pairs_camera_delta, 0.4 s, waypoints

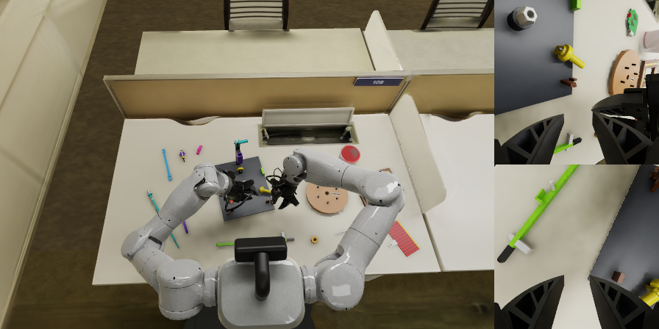R 132 165 1260, -25 70 67, -64 -63 43, 27. L 24 127 1227, 64 29 72, 73 -51 -45, 40. Camera 1272, 1 -48 -87

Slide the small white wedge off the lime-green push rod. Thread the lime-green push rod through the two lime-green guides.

R: position x=+15 y=+66 z=-10 rotation rx=-3.5 ry=-21.3 rz=-29.4 grip=+1 | L: position x=-4 y=+57 z=-35 rotation rx=+23.0 ry=+10.9 rz=+24.1 grip=-10
